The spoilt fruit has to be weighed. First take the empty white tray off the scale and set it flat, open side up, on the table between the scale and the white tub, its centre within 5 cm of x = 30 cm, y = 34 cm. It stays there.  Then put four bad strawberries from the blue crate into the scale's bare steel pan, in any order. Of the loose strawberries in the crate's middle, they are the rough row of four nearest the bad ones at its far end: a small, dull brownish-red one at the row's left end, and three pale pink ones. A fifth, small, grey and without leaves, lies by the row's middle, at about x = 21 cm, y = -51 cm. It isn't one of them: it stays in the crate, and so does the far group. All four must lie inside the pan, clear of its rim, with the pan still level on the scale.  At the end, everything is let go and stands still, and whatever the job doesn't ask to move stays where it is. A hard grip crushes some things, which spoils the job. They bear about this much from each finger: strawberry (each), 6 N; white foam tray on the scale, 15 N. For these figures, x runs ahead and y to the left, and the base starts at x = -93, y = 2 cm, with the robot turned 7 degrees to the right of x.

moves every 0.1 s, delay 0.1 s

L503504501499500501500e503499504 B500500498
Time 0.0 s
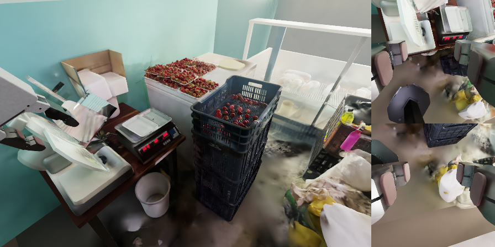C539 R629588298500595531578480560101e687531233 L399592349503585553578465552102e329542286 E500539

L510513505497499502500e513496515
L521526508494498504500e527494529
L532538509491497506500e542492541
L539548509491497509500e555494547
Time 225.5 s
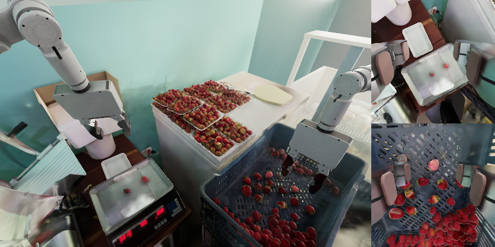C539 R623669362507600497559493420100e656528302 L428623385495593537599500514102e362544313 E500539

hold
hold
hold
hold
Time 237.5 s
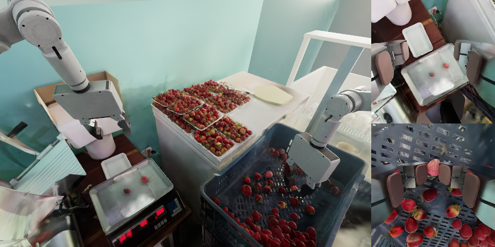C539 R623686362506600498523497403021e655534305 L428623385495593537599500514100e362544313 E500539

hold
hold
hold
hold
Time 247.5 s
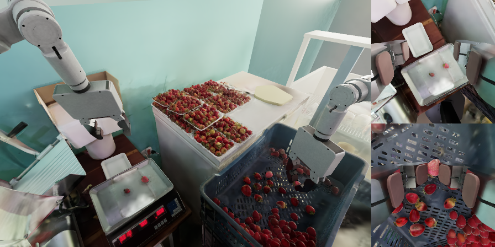C539 R623678362507600498523497403021e655530303 L428623385495593537599500514102e362544313 E500539

hold
R488495502501495501500e498499501
R454481506503484504500e495494500
R413461508507470508500e492488498
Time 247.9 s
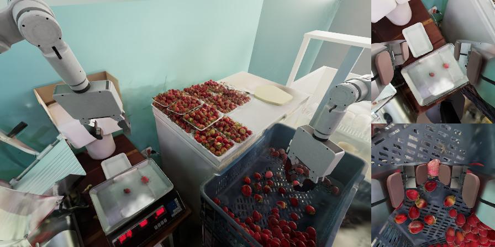C539 R616675363504600500533499406021e654528302 L429623385495593537599500514100e362544313 E500539

R384441506512458510500e491482496
R374426498516451509500e490479494
R378419487519450507500e489478493
R393422480520454504500e489479493
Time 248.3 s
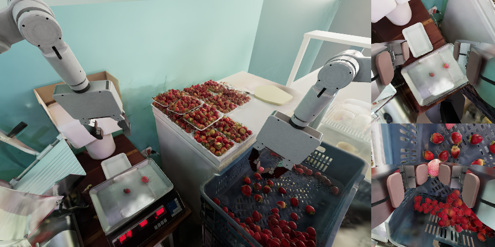C539 R565646361484597518584522450021e651521301 L428623385495593537599500514102e362544312 E500539

R421437478517463502500e490483494
R452461483511477501500e494490496
R482485493505492500500e498496498
R497497499
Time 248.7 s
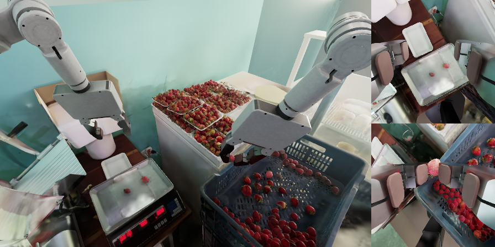C539 R542628355474593527595530488021e648516299 L428623385495593537599500514100e362544313 E500539

hold
hold
hold
hold
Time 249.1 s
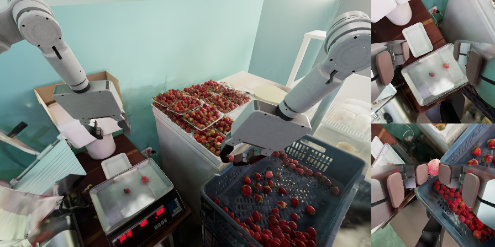C539 R542628355474593527595530488021e648516299 L428623385495593537599500514102e362544313 E500539

hold
hold
hold
hold
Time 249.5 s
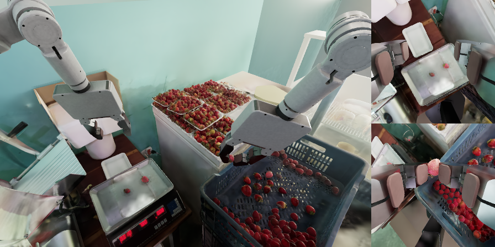C539 R542628355474593527595530488021e648516299 L428623385495593537599500514101e362544313 E500539

hold
hold
hold
hold
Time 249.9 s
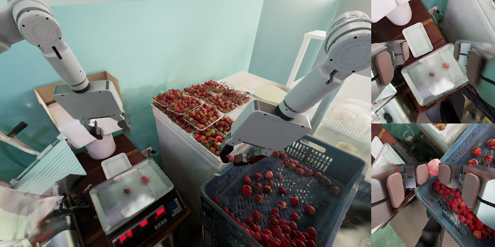C539 R542628355474593527595530488021e647516299 L428623385495593537599500514100e362544313 E500539

R497502502500498500500e497502503
R487507510502494498500e488505511
R474514520504490496500e473510522
R459522526505485495500e461516530
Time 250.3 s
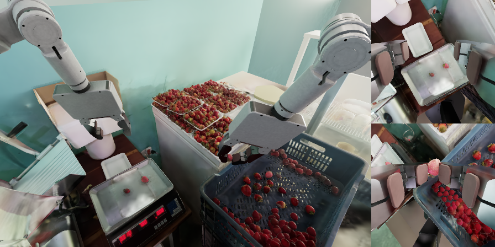C539 R538631359475593528596527497021e641519304 L428623385495593537599500514102e362544313 E500539

R445531528506480495500e450524535
R433539525506477494500e441532536
R422546518507474494500e432540533
R412551508507473495500e427547527
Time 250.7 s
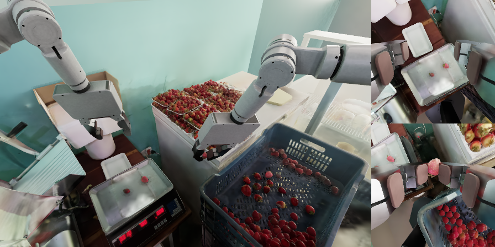C539 R511646371473592530593517532021e618531316 L428623385495593537599500515100e362544312 E500539

R408554497506473495500e424552519
R407554484506473495500e424553509
R409551474505475497500e428552500
R416546466504477498500e436547492
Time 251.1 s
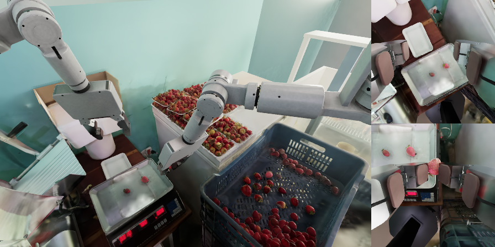C539 R474667368468591527574506567021e589551321 L428623385495593537599500515102e362544312 E500539

R427540463504480498500e444541487
R440531463503484499500e454533485
R456522469502488500500e467523486
R474513480501493500500e480513491
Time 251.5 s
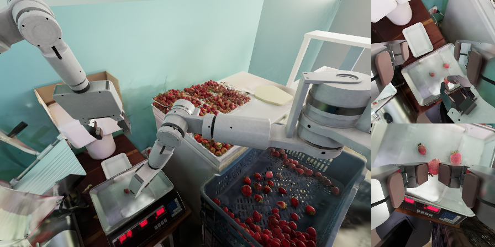C539 R448680354463590524555500584021e571565317 L428623385495593537599500515100e362544312 E500539

R490505492e491505496
R497501496e496495498
Re497490499
Re497490499
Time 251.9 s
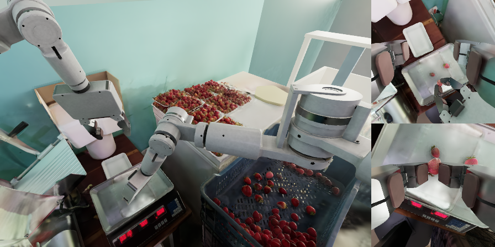C539 R446681353462590523553500585021e568570316 L428623385495593537599500515102e362544312 E500539

Re497490499
Re497490499
Re496490499
Re496490499
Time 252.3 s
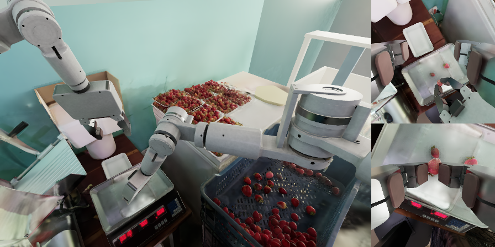C539 R446681353462590523553500585021e568570316 L428623385495593537599500515101e362544312 E500539

Re497490499
Re496490499
Re496490499
Re497490499
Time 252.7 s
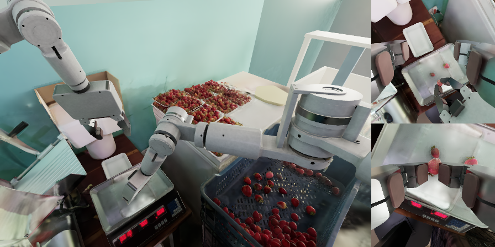C539 R446681352462590523553500585021e568570316 L428623385495593537599500515100e362544312 E500539

Re497490499
R500506500
R500511500499499499500
R500513499e498520497
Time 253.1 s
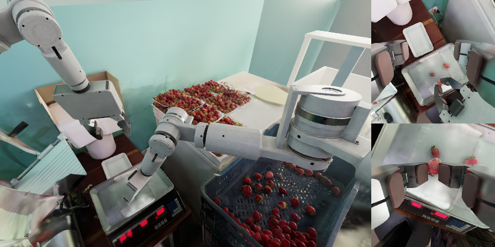C539 R446683353463590523552500585021e567572315 L428623385495593537599500515102e362544312 E500539

R498513498
R500510499500501500513
R500507499500501500513
R500502499500500500517
